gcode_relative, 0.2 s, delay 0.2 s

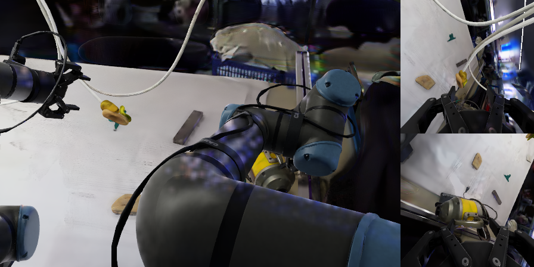R 347 -411 342, 40 29 -87, 71 50 49, 85. L 360 104 457, 77 -32 -55, 45 -33 83, 79. Camera -376 -336 941, 78 13 -61, 17 -99 0

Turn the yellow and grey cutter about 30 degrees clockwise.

T1 G91 G1 X0.3 Y-7.0 Z-2.5 A-0.3 B0.6 C0.3 S84.7
T2 G91 G1 X0.0 Y0.0 Z0.0 A0.0 B0.0 C0.0 S79.9
